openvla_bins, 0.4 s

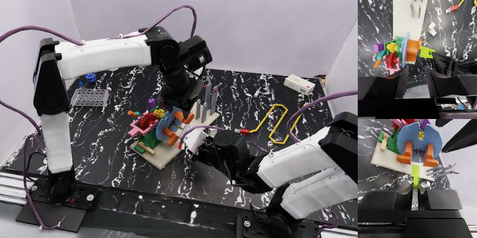R 62 73 827, -55 -34 76, 50 -87 -2, 12. L 2 -26 785, 20 37 91, 87 36 -33, 48. Camera 716, 0 -72 -69

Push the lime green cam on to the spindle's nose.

129 124 127 125 125 133 0 128 128 128 128 128 128 138
